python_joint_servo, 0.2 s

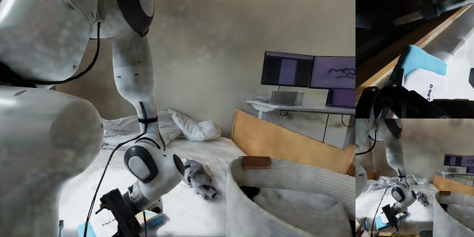R joints 23 30 -16 -150 78 128 -73, 255 143 94, -28 65 -71, 3 74 67, 88. Camera -76 -296 562, 86 47 -18, 49 -87 6
arm.servo_j([0.400, 0.519, -0.277, -2.626, 1.356, 2.233, -1.275])
arm.gripper.move(0.088)

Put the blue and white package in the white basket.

arm.servo_j([0.355, 0.550, -0.313, -2.657, 1.635, 2.149, -1.416])
